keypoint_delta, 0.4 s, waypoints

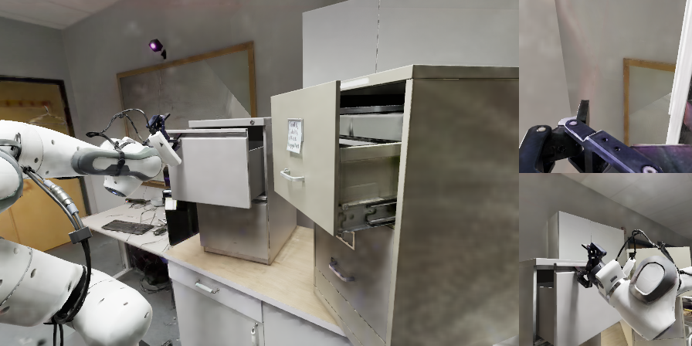R -331 16 998, 35 -57 75, 25 82 51, 87. Camera 689, -1 22 98, 100 4 0

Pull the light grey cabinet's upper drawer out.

R452492390496494490497488498
